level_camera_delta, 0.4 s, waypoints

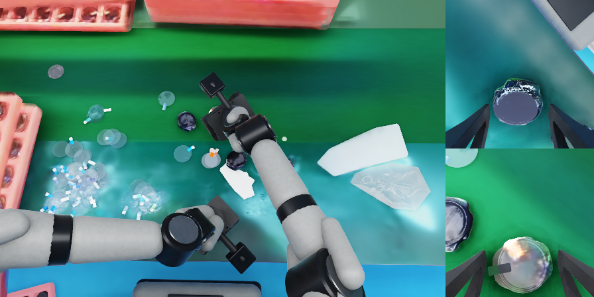R -28 781 360, -39 79 48, 77 0 64, 67. L -39 770 78, 0 100 0, -73 0 -69, 55. Camera 794, -2 95 32, 100 2 0

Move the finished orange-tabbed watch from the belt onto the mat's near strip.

R500499500500500500474 L500500500500500500478
